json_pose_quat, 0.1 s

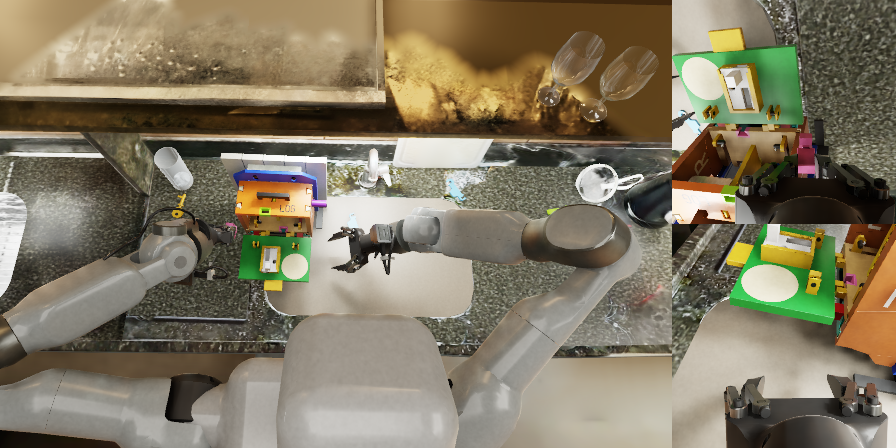R 376 -7 54, 1 66 -75, 98 14 13, 73. L 398 235 185, 44 -18 -88, 12 98 -14, 20. Camera 50 -5 1217, 33 -1 -94, 1 -100 1
{"right": {"position": [0.376, -0.007, 0.054], "rotation": [0.222, -0.595, -0.722, -0.274], "gripper": 0.073}, "left": {"position": [0.398, 0.235, 0.185], "rotation": [0.232, 0.042, 0.968, -0.084], "gripper": 0.020}}

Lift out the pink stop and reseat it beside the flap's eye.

{"right": {"rotation": [0.222, -0.595, -0.722, -0.273]}, "left": {"position": [0.393, 0.207, 0.180], "rotation": [0.224, 0.037, 0.971, -0.076], "gripper": 0.006}}
